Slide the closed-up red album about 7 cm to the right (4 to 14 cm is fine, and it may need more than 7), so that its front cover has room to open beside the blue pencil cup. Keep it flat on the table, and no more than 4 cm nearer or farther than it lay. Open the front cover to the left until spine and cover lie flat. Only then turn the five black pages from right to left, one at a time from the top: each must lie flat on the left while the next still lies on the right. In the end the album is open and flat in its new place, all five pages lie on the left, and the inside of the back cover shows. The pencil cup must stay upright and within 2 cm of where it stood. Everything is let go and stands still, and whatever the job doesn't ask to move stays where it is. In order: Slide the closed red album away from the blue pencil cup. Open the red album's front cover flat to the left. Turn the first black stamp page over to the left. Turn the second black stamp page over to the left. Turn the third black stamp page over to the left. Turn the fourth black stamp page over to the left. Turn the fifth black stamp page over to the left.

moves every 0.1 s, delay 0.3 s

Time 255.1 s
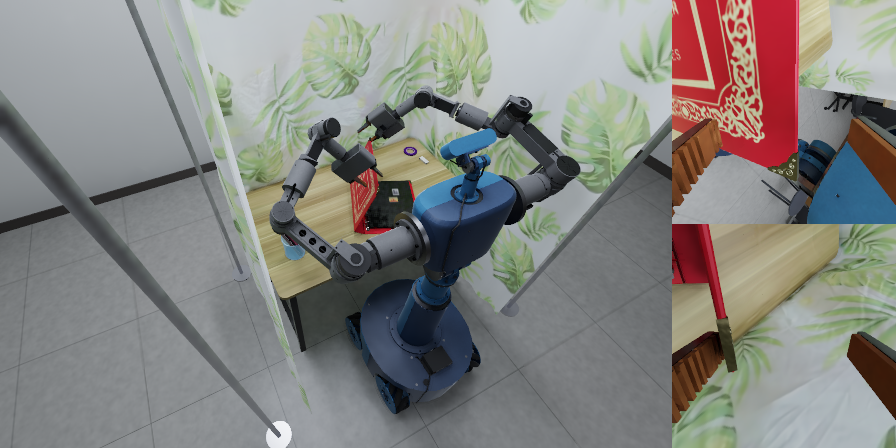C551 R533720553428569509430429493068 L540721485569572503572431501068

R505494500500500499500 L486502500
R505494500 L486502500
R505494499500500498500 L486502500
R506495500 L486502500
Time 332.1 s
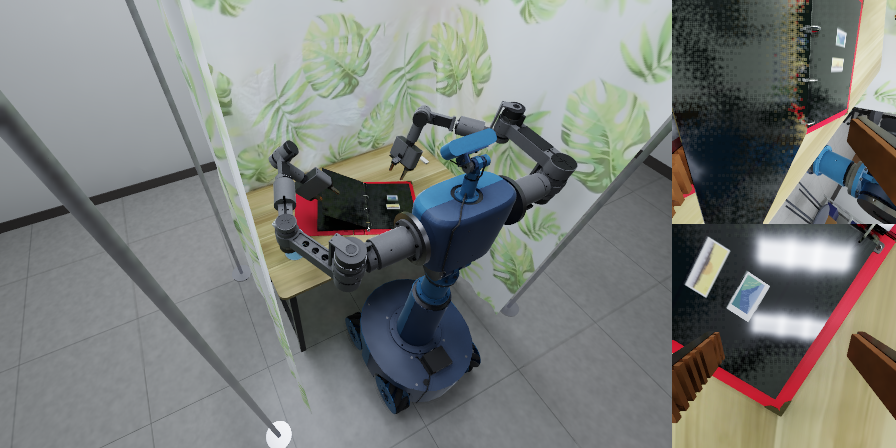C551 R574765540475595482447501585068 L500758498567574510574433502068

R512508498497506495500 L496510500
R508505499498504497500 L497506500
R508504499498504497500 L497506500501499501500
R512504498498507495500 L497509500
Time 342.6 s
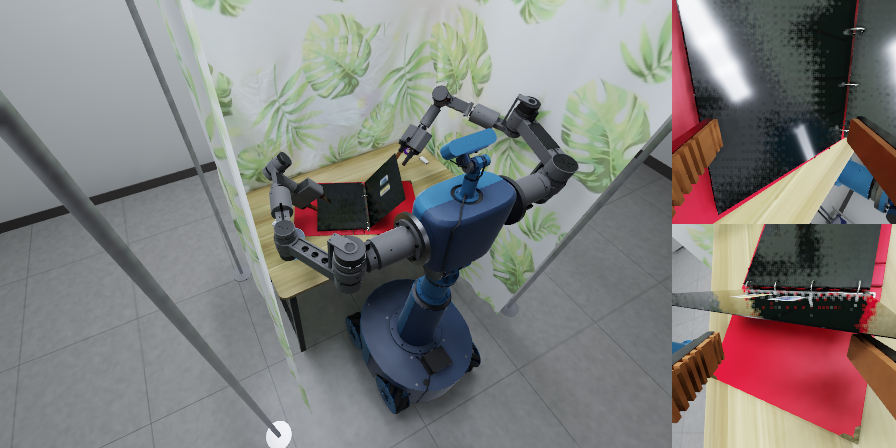C551 R572741535446572456471534590068 L492769498564575515576435503068

R487496499502502502500 L510492500
R487496500503502502500 L511491501
R486496499503502502500 L511491500
R487496499502502502500 L510491500
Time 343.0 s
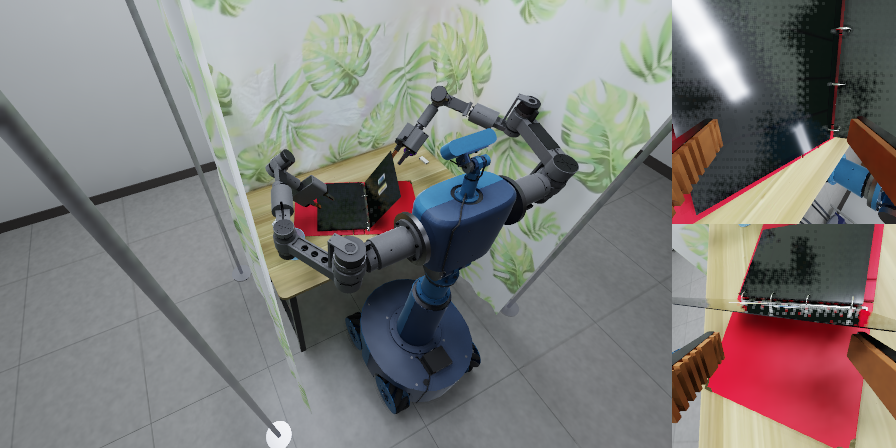C551 R567739536444572459473531591068 L496766498565575514575434503068

R488496499502502502500 L510491501499501500500
R488497499503502501500 L510491501
R487497499502502501500 L511491500
R486497498502501502500 L511491500500500499500
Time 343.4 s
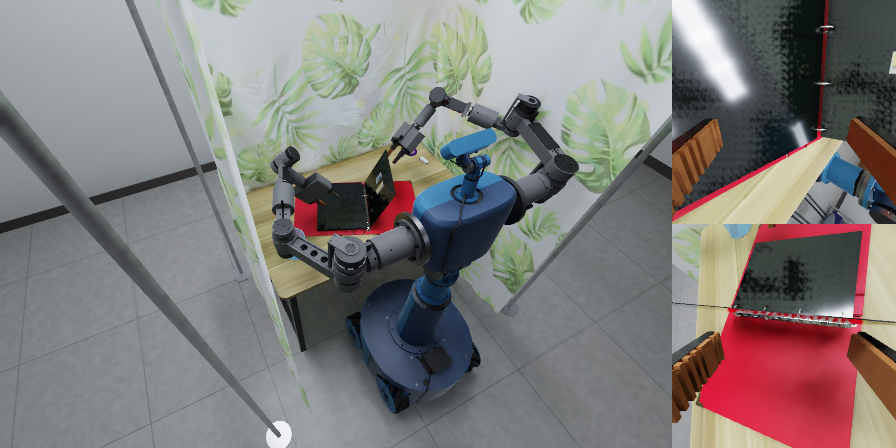C551 R561737535440572463475527593068 L500762499565575513575434503068

R486497499503501502500 L510491501
R486498499503502501500 L510491501500501499500
R487498499502502501500 L510492500
R491499499 L510492500
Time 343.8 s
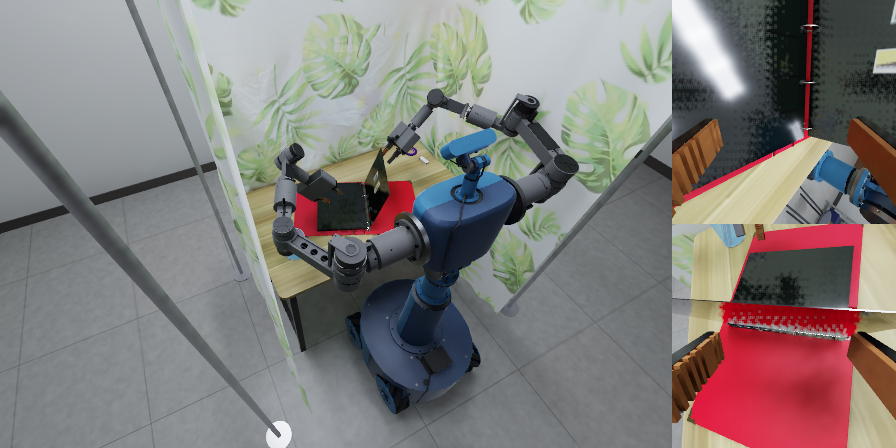C551 R555736535438572468478523595068 L505758499566574513574433503068

R495499499 L510491500499501500500
R496500499 L510490500
R497500500501501501500 L511490501
R497500500 L510490501
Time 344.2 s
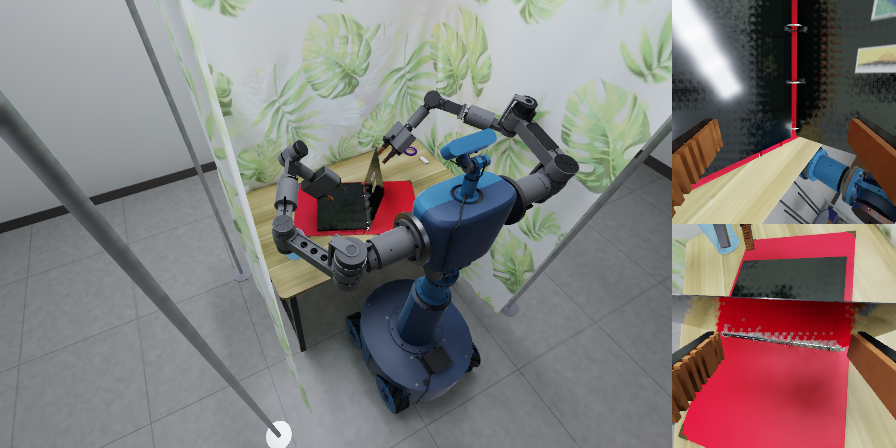C551 R551736535437571470479521595068 L509754499566574512574433503068

R497500501 L510490500499501499500
R497500500 L510490500
R497500499 L511490501
R498500500 L506494500
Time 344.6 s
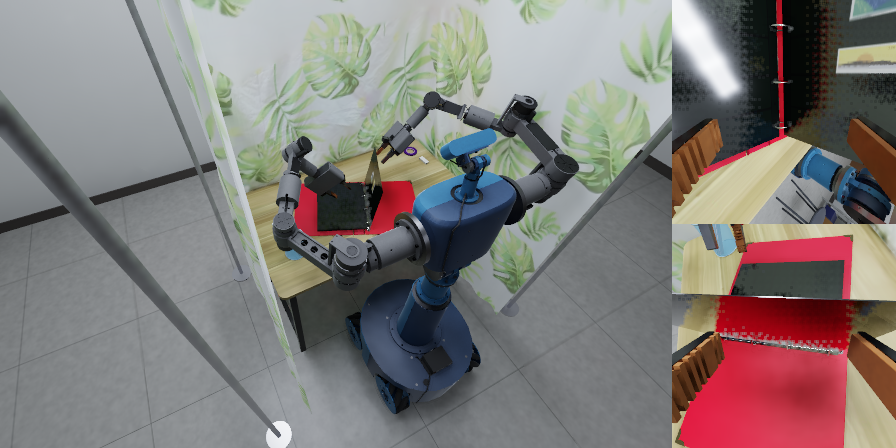C551 R550735535436571471480520596068 L513750499567574511574433503068

R497500500 L506494500
R497499500501501500500 L509491501
R497500499 L510490501499501499500
R497500500 L510490500
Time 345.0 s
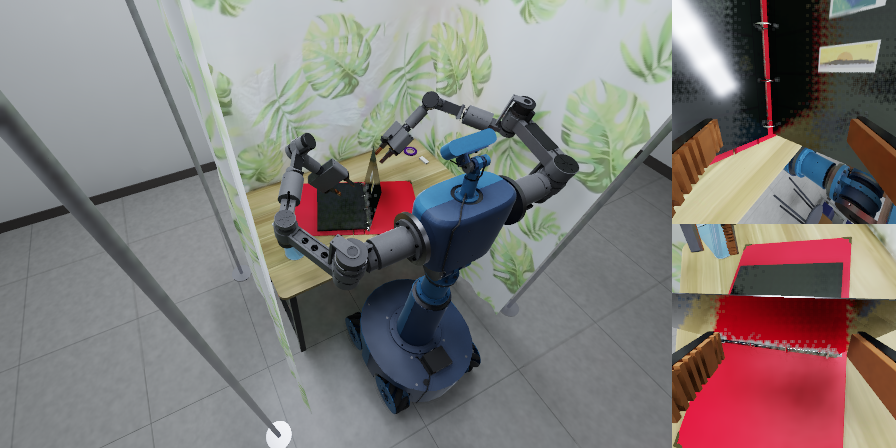C551 R549735535436571472480520596068 L516747499567573510574432503068

R496500500 L511490500
R496500499501500500500 L510491500
R497500499 L510491500
R497500500 L510490501499501499500
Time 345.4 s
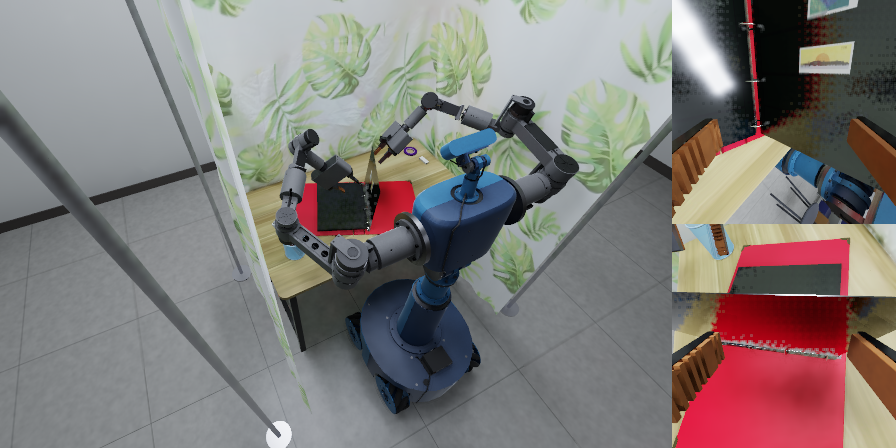C551 R548735535435571473481519596068 L521743499568573509573432503068

R498500500 L506493501
R497499500501501501500 L507494500
R497500500 L509492500
R497500500 L510490500
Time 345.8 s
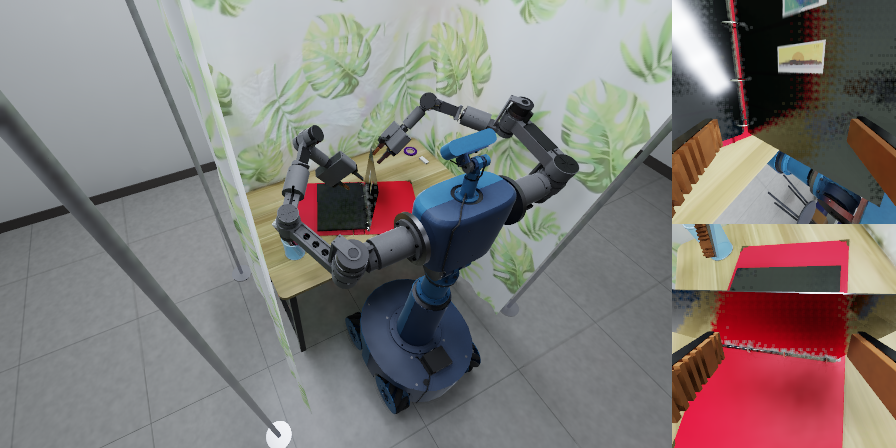C551 R546735534435572473481519596068 L525739500569572508572431503068

R497500500 L510490500500501500500
R497500500 L510490501
R497500500 L510490501
R496500499501500500500 L511490500499501499500
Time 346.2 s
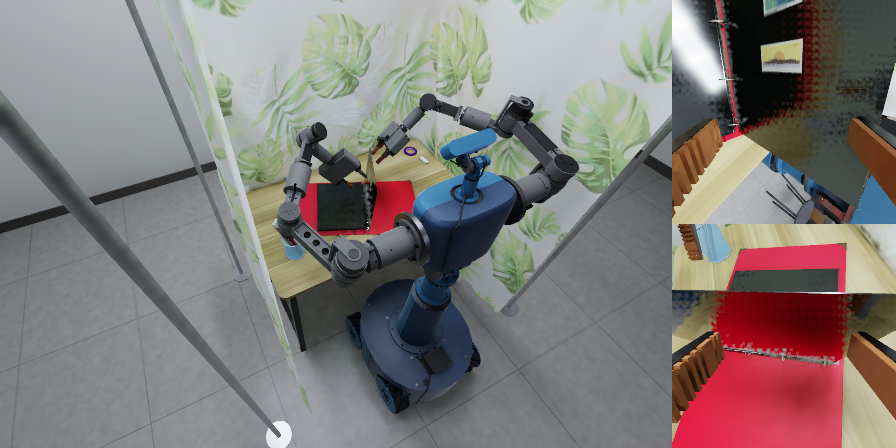C551 R545735534435571474482518597068 L529735500569572507572431503068

R496500499 L510490500
R498500500 L506494500
R493500499501501501500 L502498500
R488501499502502501500
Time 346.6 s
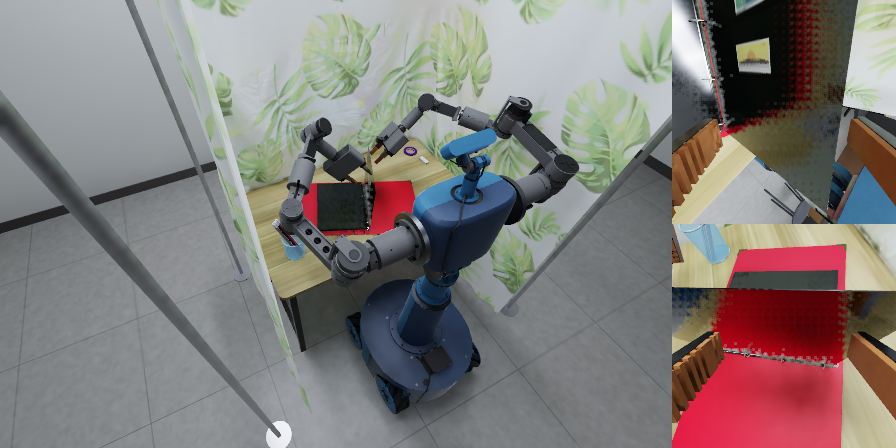C551 R544735534435571475481517597068 L533731500569572506572430503068

R486502499
R486501499501502501500
R485501498502502501500
R487502499
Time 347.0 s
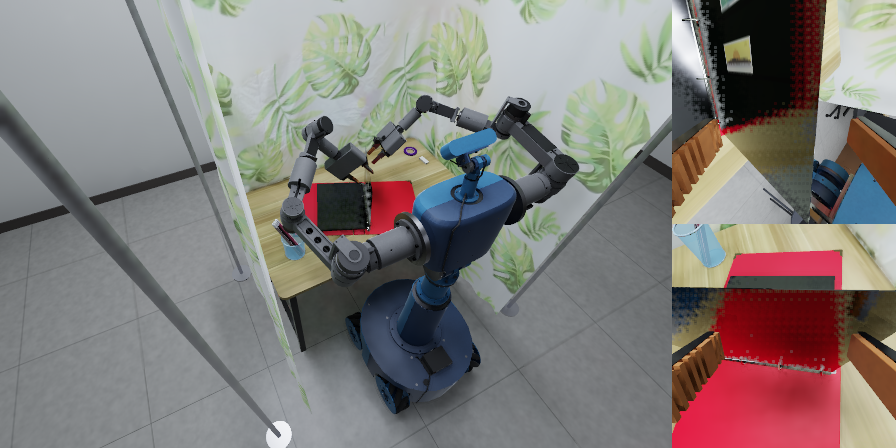C551 R540735535433571478484515598068 L533730500569572506572430503068

R496501499 L495502500
R504500499 L489504500
R508500501 L486505500
R508500501 L486505500
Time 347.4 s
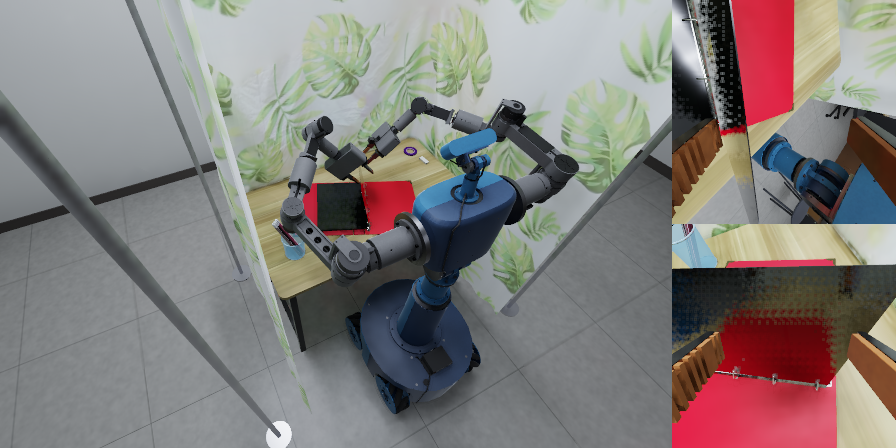C551 R535735534432571480485513598068 L533730500569572506572430502068

R508500501 L486505500
R507500501 L487505500
R507500501 L487505499
R505500501 L491503499
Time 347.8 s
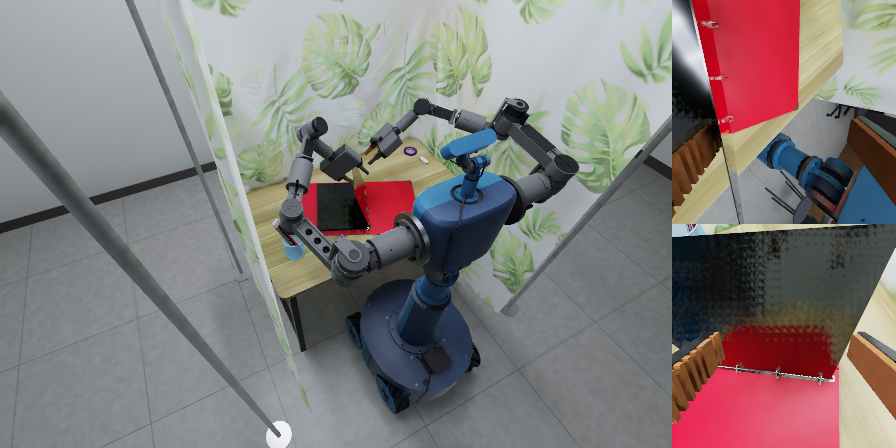C551 R538735533433571480485513598068 L527732500569572506572430502068

R504500502 L492504500
R505501501 L490507500
R506501501499500499500 L488508500
R506501502 L487508500
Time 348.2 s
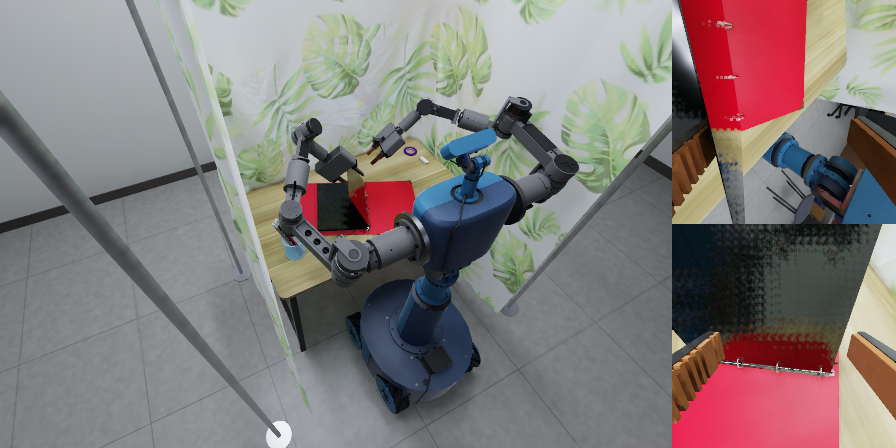C551 R541735534433571480485513598068 L523734500569572506572430502068

R505501501499499499500 L487507499
R505502501 L488507499
R505502502499499499500 L488508500
R503501501 L492505500
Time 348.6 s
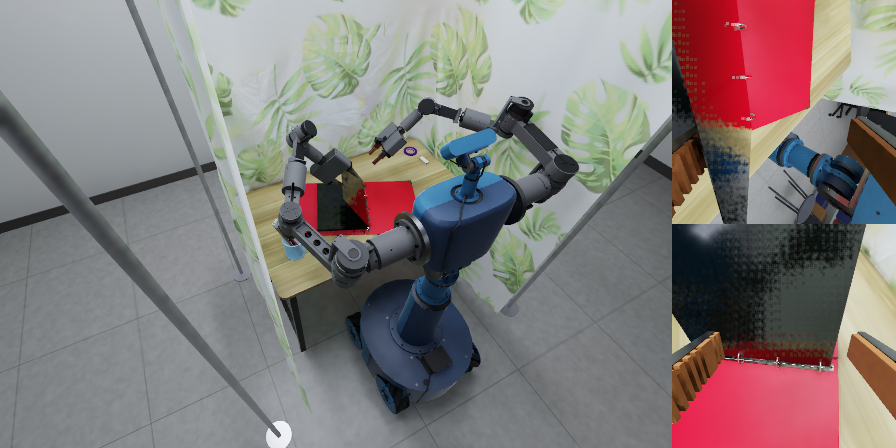C551 R543736535433572479485514598068 L518737499569572506572430502068

R503500500 L493506500
R505501500 L491509500
R506501502499499499500 L490510500
R506501502 L490510499501499500500
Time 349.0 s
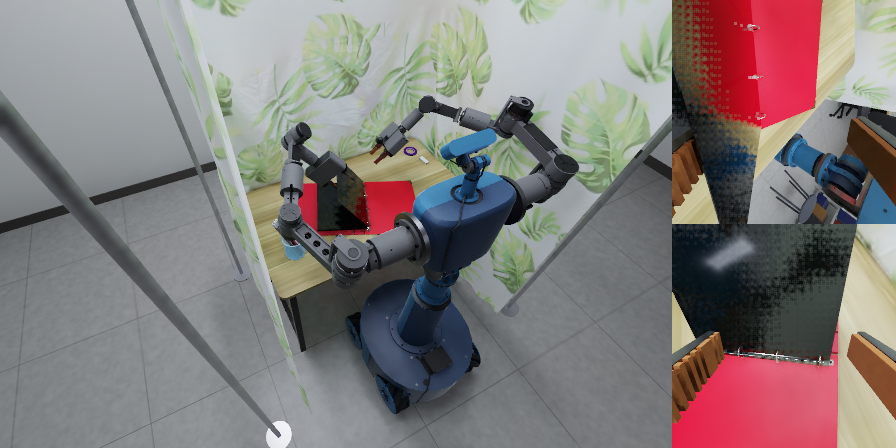C551 R544736535434572478483515597068 L514740499569572506572430502068

R505501500499499499500 L490510499
R505501500 L489510500
R505500501499500499500 L489510500
R503500501 L494506500
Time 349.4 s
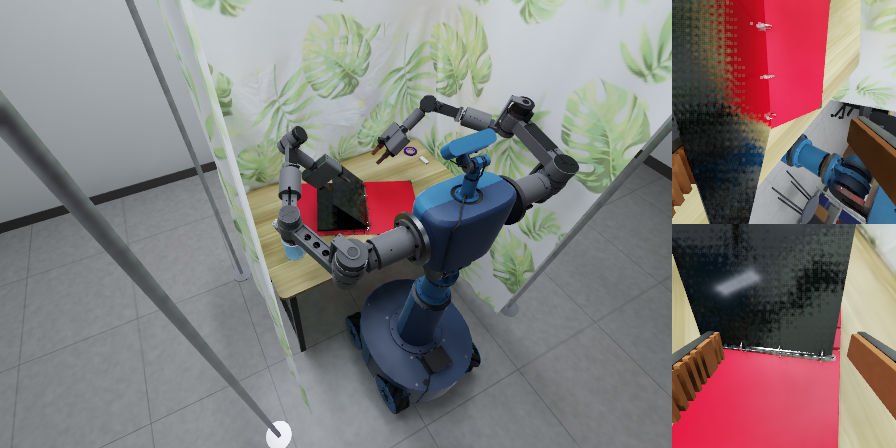C551 R547737535435573476483517597068 L510744499569572507572430502068

R503501500 L495507500
R505501500499499499500 L493510499500500501500
R506500501 L491512499
R505500500499499500500 L492512500501499501500
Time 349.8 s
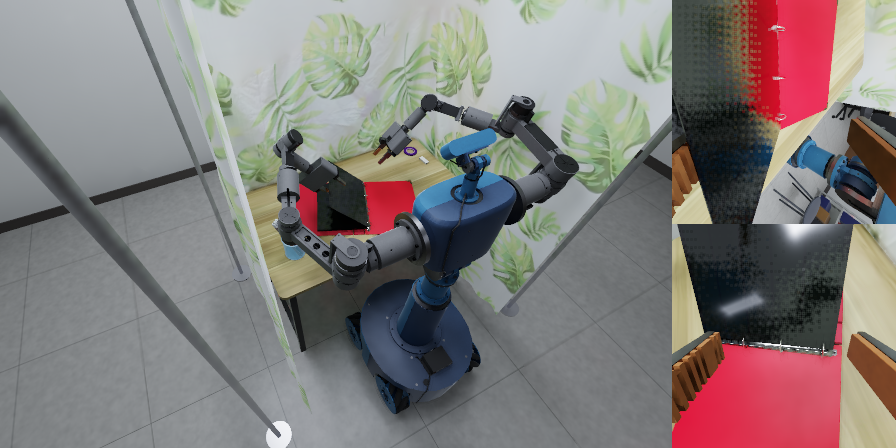C551 R548737535436573475482518597068 L506747499569572507572430502068

R505501500499499499500 L492512500
R506501501 L491512500
R506501500499499500500 L492512500500500501500
R504500501 L496507500
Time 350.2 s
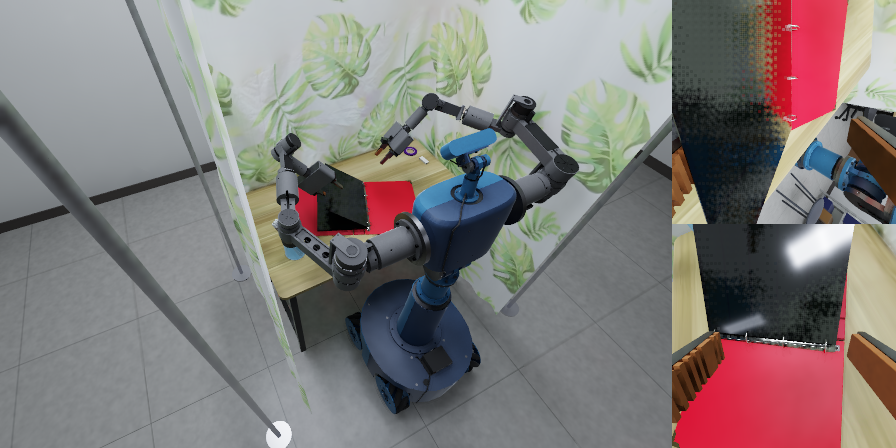C551 R551737536437573473482520596068 L503752499568573508573431502068

R503500501499499499500 L496508500
R504500500 L495512499
R505500499 L494513499500499501500
R506500501499499500500 L494513500
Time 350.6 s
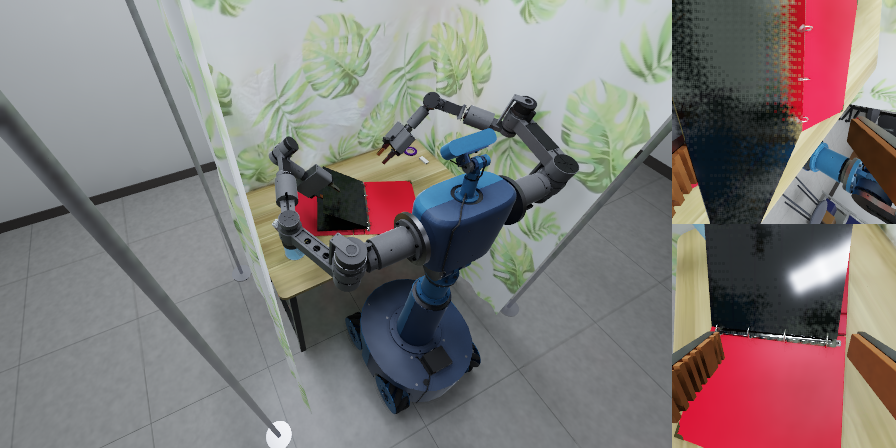C551 R553737537438573472481521596068 L500756499568573509573432502068

R506500501 L494513500
R505500500499499499500 L494513500
R506500500 L494513500501499501500
R503500499 L496509500
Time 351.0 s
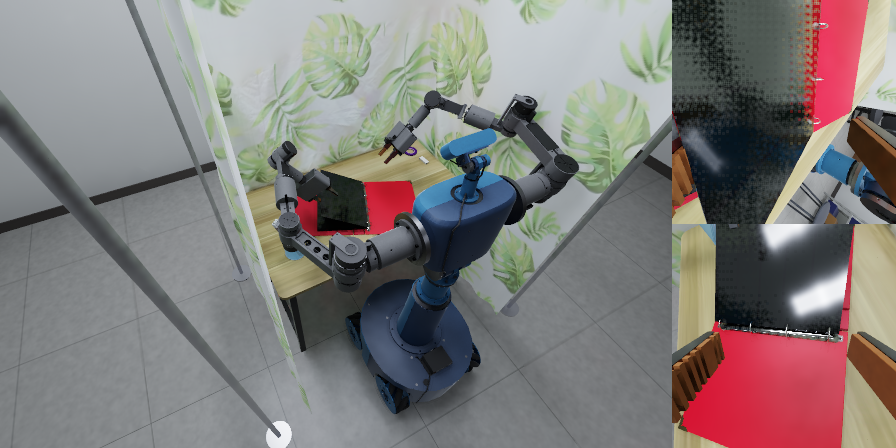C551 R555737536439573470479522595068 L498762499567574509574432503068

R504500501499499500500 L497509499
R505500500 L497512500
R505500500498499499500 L496514500
R506500500 L497514499501499500500
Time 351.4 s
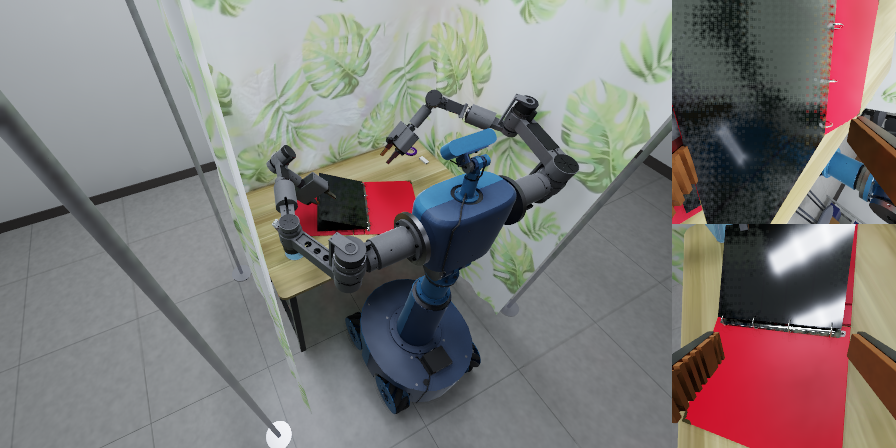C551 R557738536440573468478523595068 L496766499566574510574433502068

R505500500 L497514500
R505500501499499500500 L496514500
R505500500 L497513500501499500500
R504500500 L498509499
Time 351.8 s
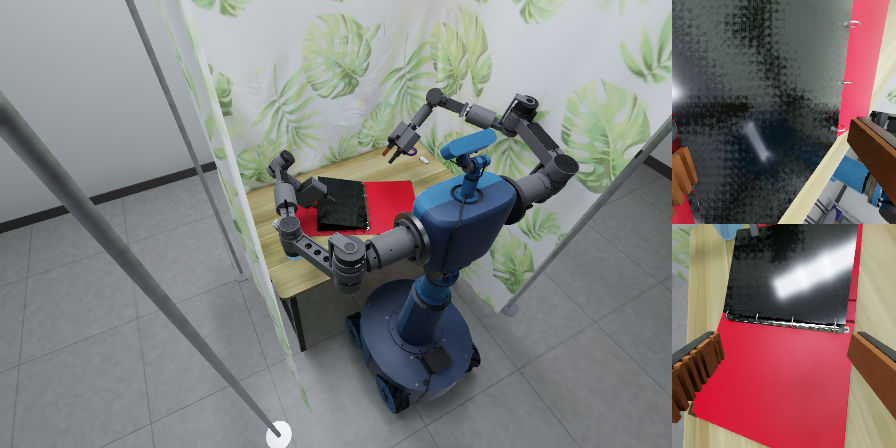C551 R559737536441573467478525594068 L494772499566574512574433503068

R504500500499499499500 L494504499
R505500500 L491501500
R505500499 L491500500
R505499500499499500500 L492500500
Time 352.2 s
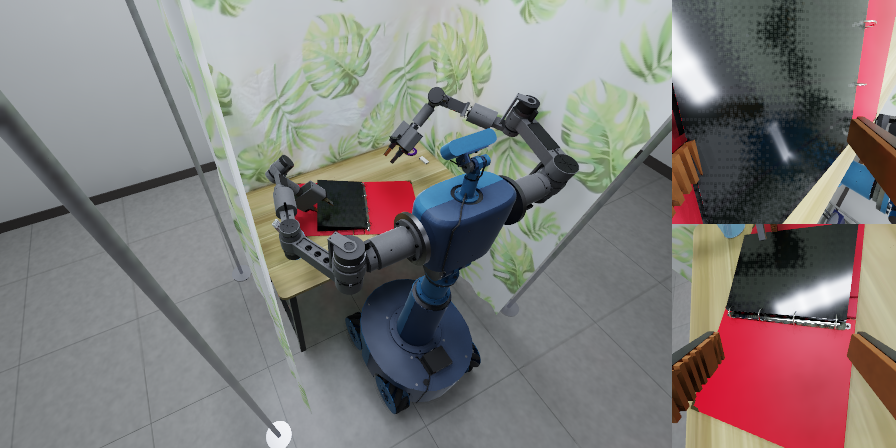C551 R561737537442573465477526594068 L493775499566574513574433503068

R505500500 L493500500501499500500
R504500500 L494500500
R503500500499499500500 L493500499
R503500500 L494500499
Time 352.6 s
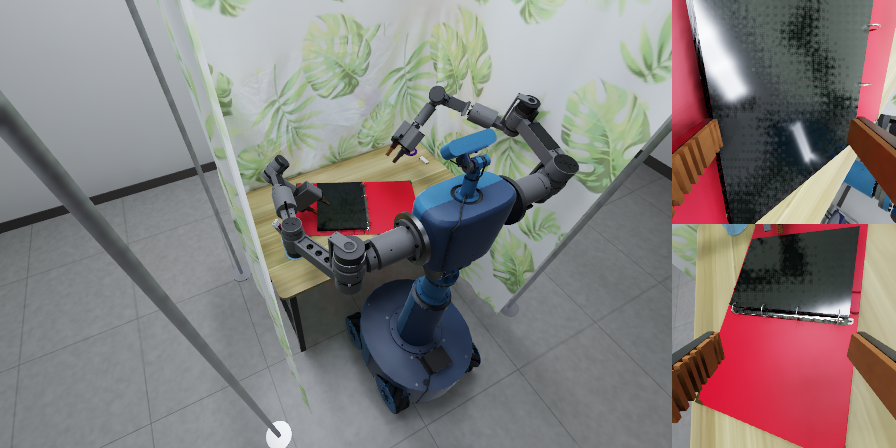C551 R563737536443573463475527593068 L489776499566574513574433502068

R503500500 L495500500
R503500500 L497500500
R503500500499499499500 L499498500
R503499500 L500497500
